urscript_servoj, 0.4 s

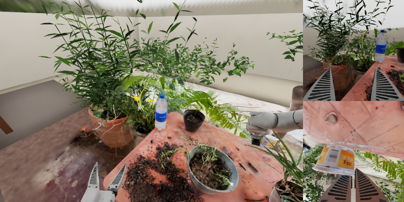R joints 46 -59 -147 -78 -49 -7 44, 606 -658 84, 44 -61 -66, 60 74 -29, 8. L joints 112 1 3 -121 3 -23 3, 358 209 136, 99 0 -14, 0 -100 0, 119. Base. Camera 50 24 685, 84 0 -54, 0 -100 0
servoj([0.8059, -1.0299, -2.5585, -1.3628, -0.8588, -0.1138, 0.7599]) # right
rq_move(238) # right
servoj([1.9596, 0.0108, 0.0573, -2.1058, 0.0440, -0.4091, 0.0580]) # left
rq_move(2) # left
set_base([0.000, 0.000, 0.0000])

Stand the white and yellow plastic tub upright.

servoj([0.6984, -1.0864, -2.5621, -1.5043, -1.2165, -0.3903, 0.6236]) # right
rq_move(246) # right
